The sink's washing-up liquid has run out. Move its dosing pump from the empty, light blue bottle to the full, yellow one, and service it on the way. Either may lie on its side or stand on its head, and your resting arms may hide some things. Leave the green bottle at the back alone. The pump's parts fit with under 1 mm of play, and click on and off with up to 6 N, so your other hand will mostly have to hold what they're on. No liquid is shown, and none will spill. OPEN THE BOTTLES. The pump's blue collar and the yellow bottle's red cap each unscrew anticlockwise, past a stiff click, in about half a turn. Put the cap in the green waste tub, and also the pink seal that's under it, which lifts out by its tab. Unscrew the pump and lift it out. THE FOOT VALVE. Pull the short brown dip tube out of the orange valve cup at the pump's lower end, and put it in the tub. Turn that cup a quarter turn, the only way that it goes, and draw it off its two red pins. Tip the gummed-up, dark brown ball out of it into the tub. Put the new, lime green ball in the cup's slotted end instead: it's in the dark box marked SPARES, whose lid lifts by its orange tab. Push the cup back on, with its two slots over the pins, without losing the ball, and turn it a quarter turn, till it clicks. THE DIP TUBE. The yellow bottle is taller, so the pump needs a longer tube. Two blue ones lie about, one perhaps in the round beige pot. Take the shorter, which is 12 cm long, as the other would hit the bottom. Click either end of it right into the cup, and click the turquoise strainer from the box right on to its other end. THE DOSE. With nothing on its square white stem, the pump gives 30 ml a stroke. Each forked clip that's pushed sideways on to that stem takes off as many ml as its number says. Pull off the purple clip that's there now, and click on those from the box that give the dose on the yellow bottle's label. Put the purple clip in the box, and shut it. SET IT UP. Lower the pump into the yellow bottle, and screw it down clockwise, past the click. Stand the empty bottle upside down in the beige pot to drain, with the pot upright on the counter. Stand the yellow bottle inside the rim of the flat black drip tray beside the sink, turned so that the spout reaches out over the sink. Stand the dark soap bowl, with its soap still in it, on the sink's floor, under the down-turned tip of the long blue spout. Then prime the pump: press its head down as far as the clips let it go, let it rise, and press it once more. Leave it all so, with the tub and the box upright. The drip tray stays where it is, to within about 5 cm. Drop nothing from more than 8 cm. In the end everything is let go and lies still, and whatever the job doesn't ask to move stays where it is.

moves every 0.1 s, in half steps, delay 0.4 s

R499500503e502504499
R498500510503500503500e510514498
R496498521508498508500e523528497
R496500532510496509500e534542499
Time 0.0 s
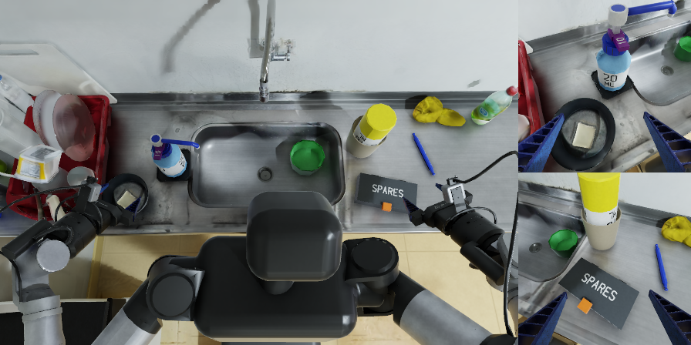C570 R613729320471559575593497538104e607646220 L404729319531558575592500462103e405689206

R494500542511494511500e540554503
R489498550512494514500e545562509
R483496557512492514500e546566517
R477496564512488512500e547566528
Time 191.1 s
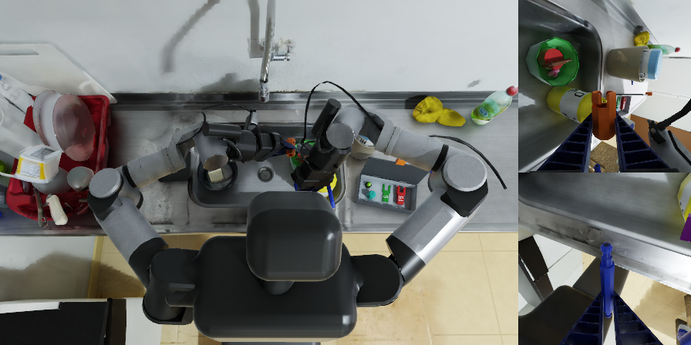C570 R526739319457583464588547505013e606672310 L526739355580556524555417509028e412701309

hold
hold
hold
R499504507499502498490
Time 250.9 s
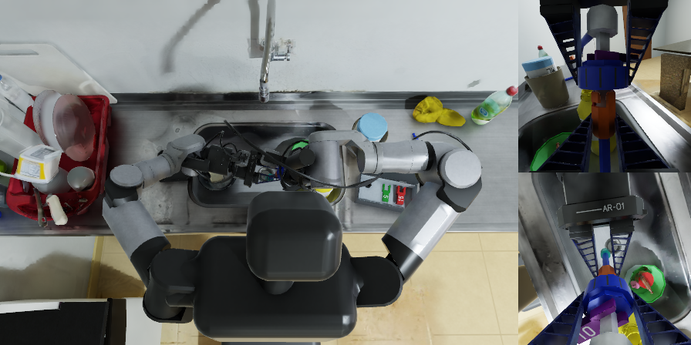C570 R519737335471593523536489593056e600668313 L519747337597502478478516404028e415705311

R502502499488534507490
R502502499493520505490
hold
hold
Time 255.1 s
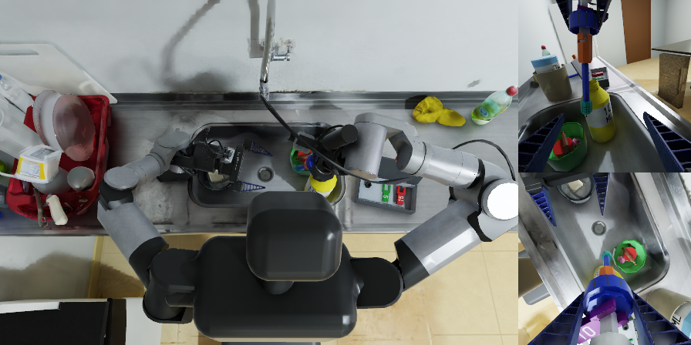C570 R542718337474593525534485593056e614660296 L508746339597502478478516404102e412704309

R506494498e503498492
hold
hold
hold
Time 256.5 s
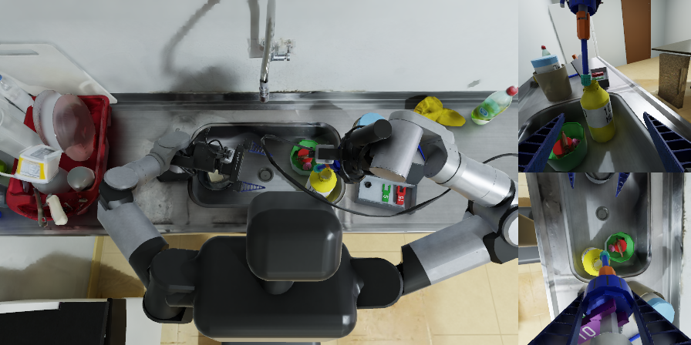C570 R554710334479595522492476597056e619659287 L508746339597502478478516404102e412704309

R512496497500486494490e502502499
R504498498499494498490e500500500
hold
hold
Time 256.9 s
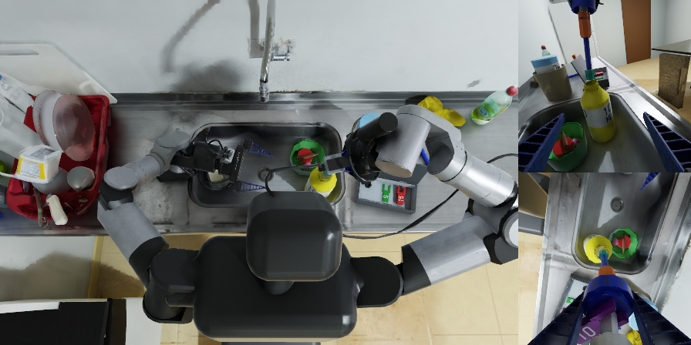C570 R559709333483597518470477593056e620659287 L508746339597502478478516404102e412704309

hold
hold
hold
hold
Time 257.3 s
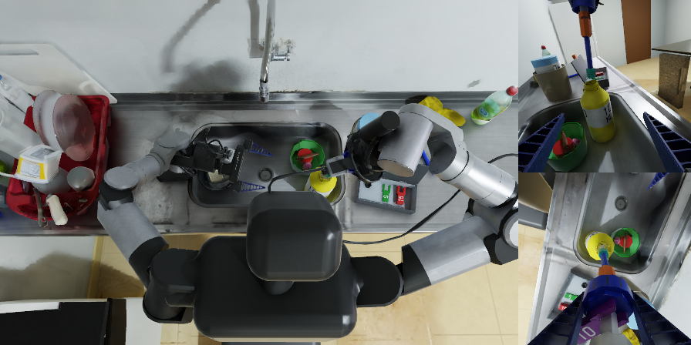C570 R559709333483597518468478592056e620659287 L508746339597502478478516404102e412704309

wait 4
L504498505497498499500e499500498
L511490517495492498500e500498500
L525482533490484498500e500498500
L532474545483478496500e501496502
L537466558476474495500e503496503
L540466565470470495500e504494505
L543466571465468493500e505494507
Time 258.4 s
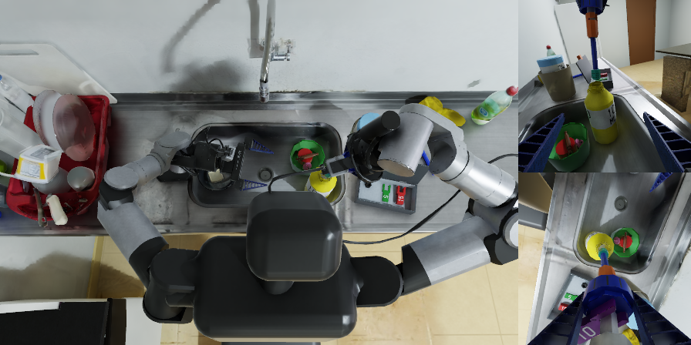C570 R559708333483597518468478592056e620659287 L512744345599499487487510401102e412703309

L540472570456468494500e507494506
L537482567450466495500e505494507
L532494556444468495500e504494505
L530510540438472498500e505494507
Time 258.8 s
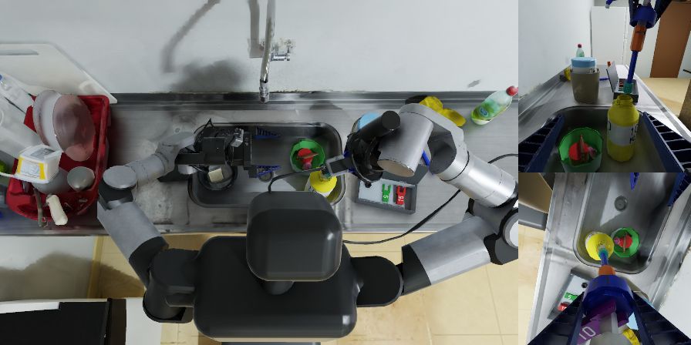C570 R559708333483597518468478592056e620659287 L519738358600495508507489401102e413702310

L530522524435476501500e507492506
L529534503434480504500e507492506
L527542482433484506500e507492506
L524548459433488506500e504492505
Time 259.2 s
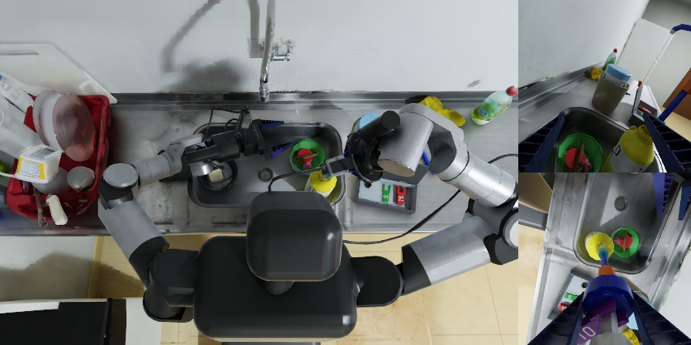C570 R559708333483597518468478592056e620659287 L525738372593505536532444423102e414701311

L523546445438492508500e504494505
L521546431444496511500e506494504
L517536428448498511500e504496505
L513530427456500510500e503496503
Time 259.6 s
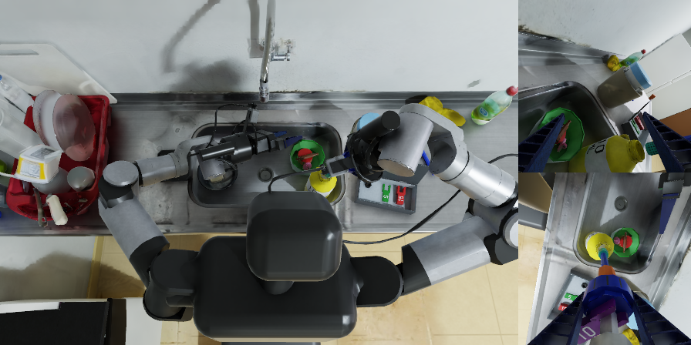C570 R559708333483597518468478592056e620659287 L529747369588525540542419459102e415700312

L510520435464502508500e503496503
L507516449474504506500e503498503
L505506472486502504500e503498501
L502502488e501500502
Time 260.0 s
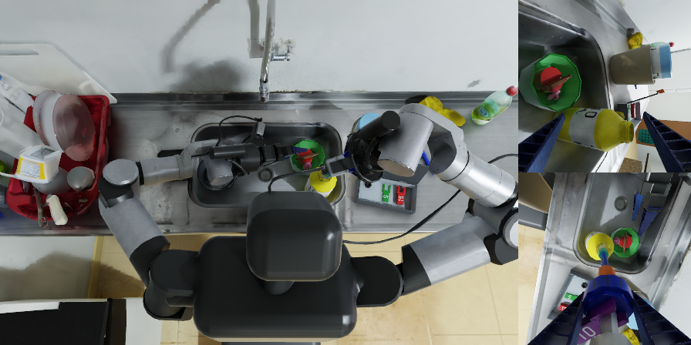C570 R559708333483597518468478592056e620659287 L532756355584546528549413495102e416698313

L503498497
hold
hold
hold
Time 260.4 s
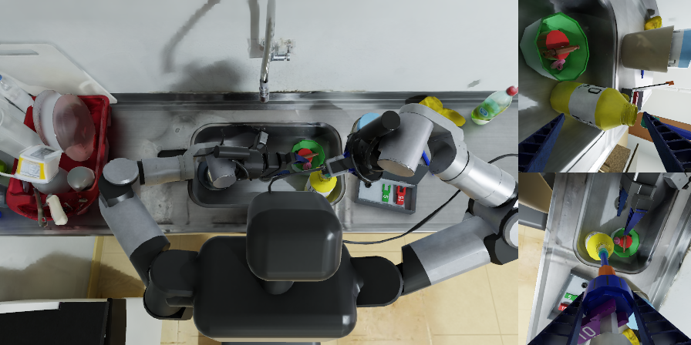C570 R559708333483597518468478592056e620659287 L533758348583552521552415505102e416698313

L500502504497498499500e503502501
L497512514488492503500e508506503
L492526527473484507500e516512506
L490534532460478508500e522516510
L490536532451472507500e526520511
L494532522440470508500e531522511
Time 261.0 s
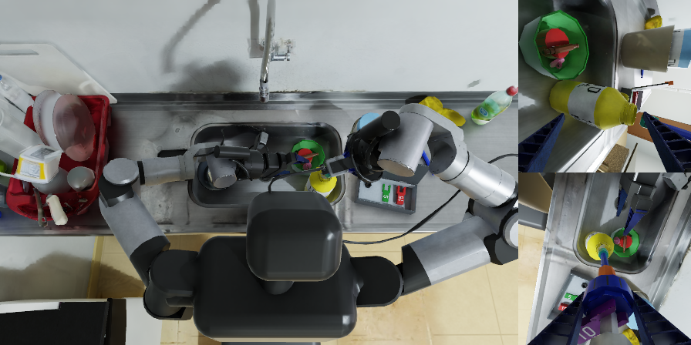C570 R559708333483597518468478592056e620659287 L533759349582554521553416510102e417699314

L499522509432472504500e535524511
L508506499430474499500e537526511
L516490487428476493500e536526509
L521474478428480489500e535524507
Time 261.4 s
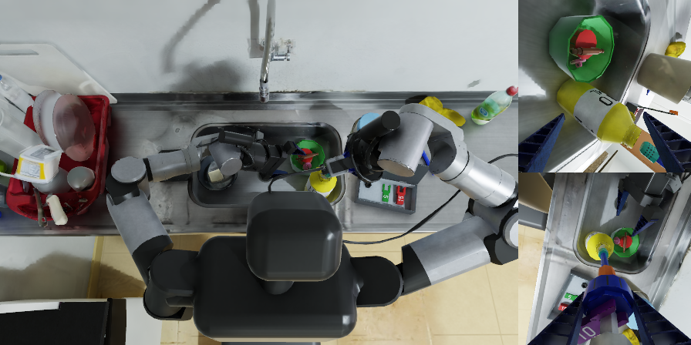C570 R559708333483597518468478592056e620659287 L531766353575565512552430549102e422702316

L523460477432486487500e535522505
L524452479440490486500e533520506
L519450483451492486500e525516503
L512460488462496488500e518512501
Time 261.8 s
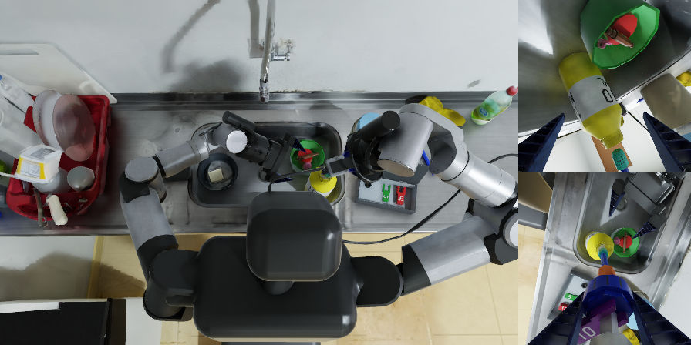C570 R559708333483597518468478592056e620659287 L535764349577563489539466586102e429707318

L507476495479498491500e513508501
L503492501492498497500e504504500
hold
hold
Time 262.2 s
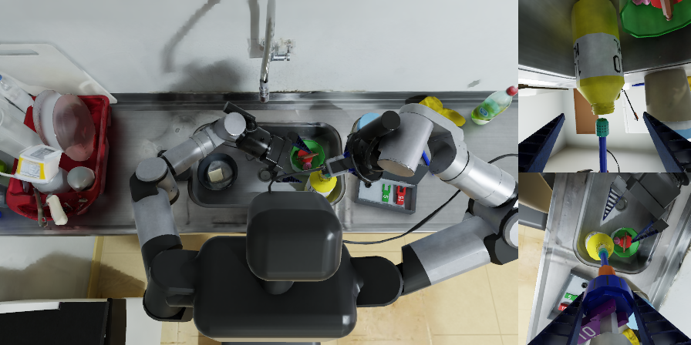C570 R559708333483597518468478592056e620659287 L539753345584547472534497594102e434710319

hold
hold
R498512505
R498522510
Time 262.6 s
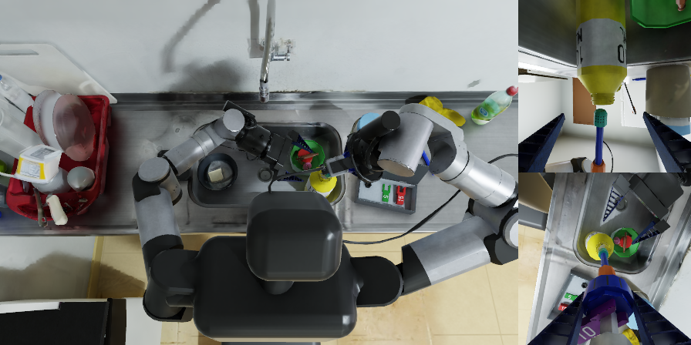C570 R559708333483597518468478592056e620659287 L539752345584545471533500594102e436710319

R497526508
R497524503
R498522501
R498526501
R497530503
R497532503
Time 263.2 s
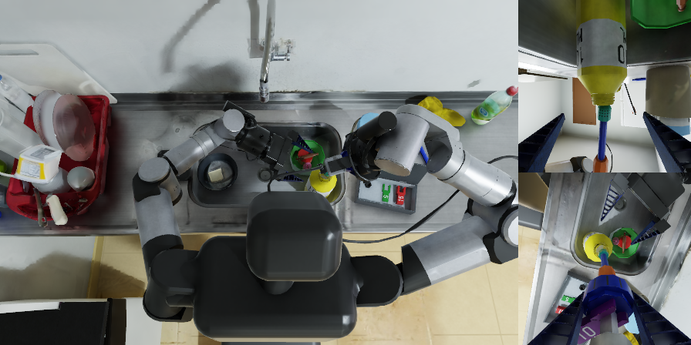C570 R559712335483597518468477592056e620660288 L539752345584545471533500595102e436710319

R496532502
R496528502
R493528503496500495490
R492528506492500492490
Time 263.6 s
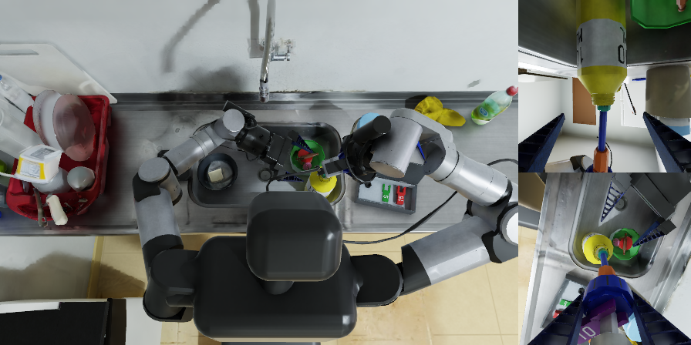C570 R558718335483597518468477592056e620662288 L539752345584545471533500595102e436710319

R492526506492500490490
R492522508492500492490
R492522506493500494490
R496520506495500493490e483494520
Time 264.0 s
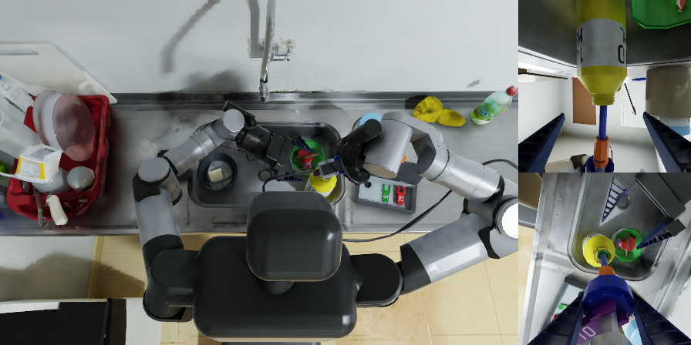C570 R557723336485598515467481593056e619663292 L539752345584545471533500595102e436710319

R495518504495500493490e484492518
R497508503
R497508503497500497490
R497510503496500495490
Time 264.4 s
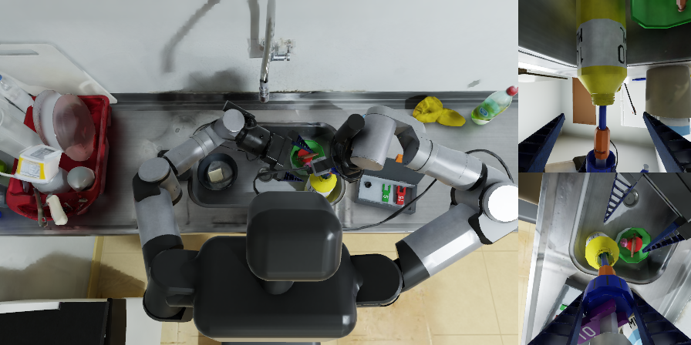C570 R555728337490599511467487593056e615665298 L539752345584545471533500595102e436710319

R497512503496500495490
R497512503498500494490
R497512503498500494490
R497510503
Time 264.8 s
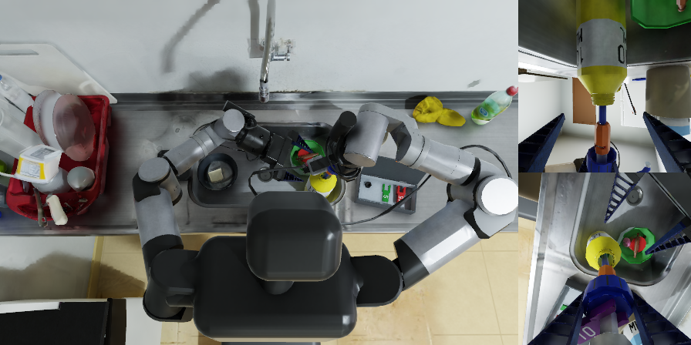C570 R555730338493599508466490594056e613664301 L539752345584545471533500595102e436710319

R497508503497500497490e489488505
R498508501e487486505
R499506503498500496490
R499506503
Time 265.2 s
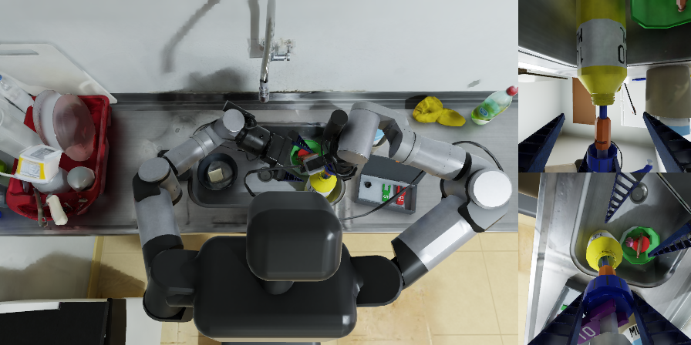C570 R554732339495600506466493594056e610665303 L539752345584545471533500595102e436710319

R499506503497500497490
R498504501
R498504501
R498506501498500496490
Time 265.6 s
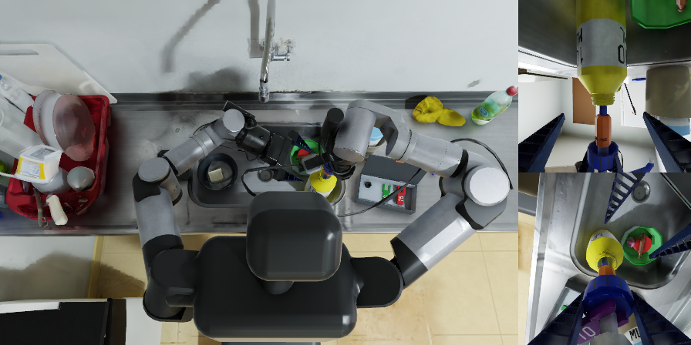C570 R553733339497600505466495594056e609664304 L539752345584545471533500595102e436710319

R498506501e491488504
R498504501e492486501
R501504502499500498490
R501506502
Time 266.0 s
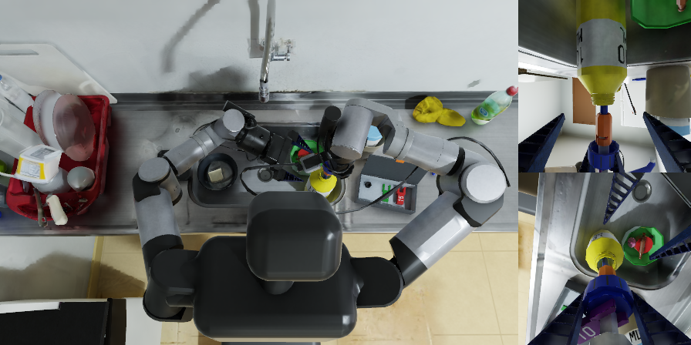C570 R553734340498600503466497594056e608664306 L539752345584545471533500595102e436710319

R498506501497500497490
R498506501
R500504500
hold
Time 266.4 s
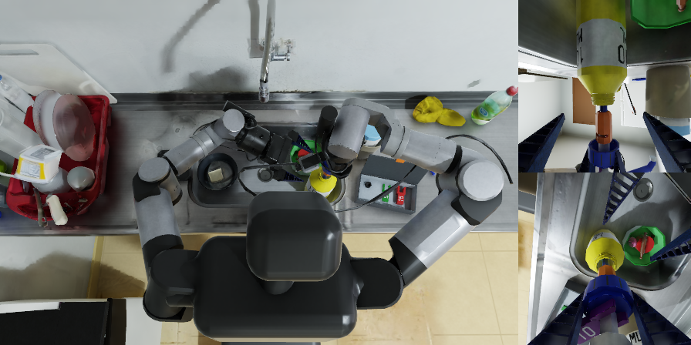C570 R553735340499600502467497594056e606663306 L539752345584545471533500595102e436710319

hold
hold
hold
hold
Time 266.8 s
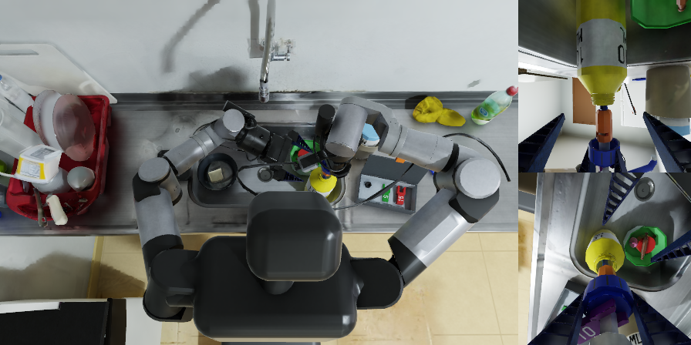C570 R552736340500600501467499594056e606663307 L539752345584545471533500595102e436710319

hold
hold
hold
hold
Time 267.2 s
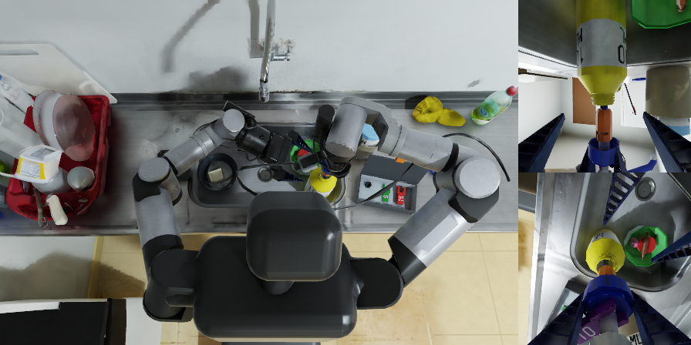C570 R553736340500600501467499594056e605663307 L539752345584545471533500595102e436710319

hold
hold
hold
hold
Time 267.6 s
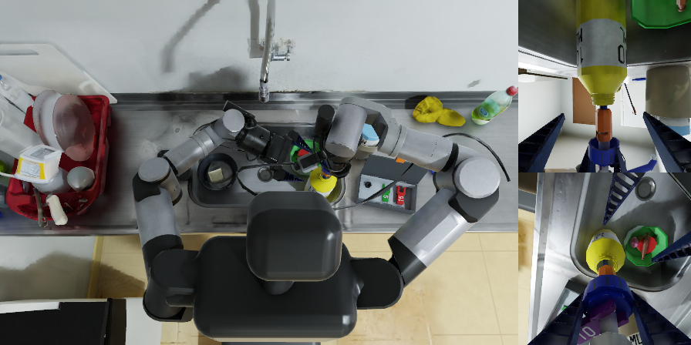C570 R553736340500600501467499594056e605663307 L539752345584545471533500595102e436710319

hold
hold
hold
hold
hold
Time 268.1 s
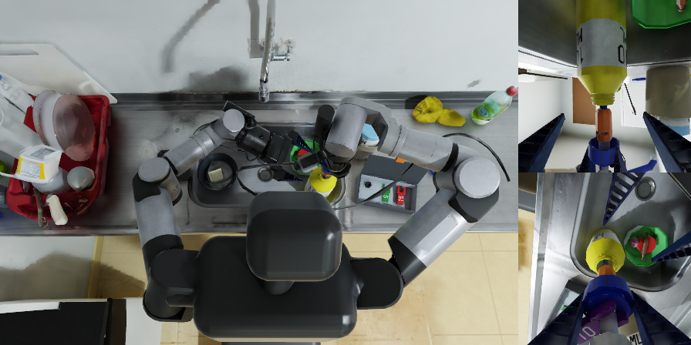C570 R553736340500600501467499594056e605663307 L539752345584545471533500595102e436710319

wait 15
R498512501
R498522501
R498530496
R498532496
R500532496
R501530497
